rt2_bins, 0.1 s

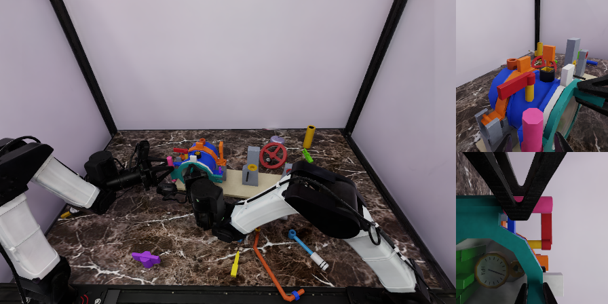R 320 107 150, 94 33 1, -1 -2 100, 13. L 347 191 138, 51 -86 -6, -86 -51 1, 39. Camera -173 -25 634, 76 3 -65, 2 -100 -2

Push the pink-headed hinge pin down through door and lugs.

0 128 128 128 128 128 128 255 127 130 128 129 127 128 150
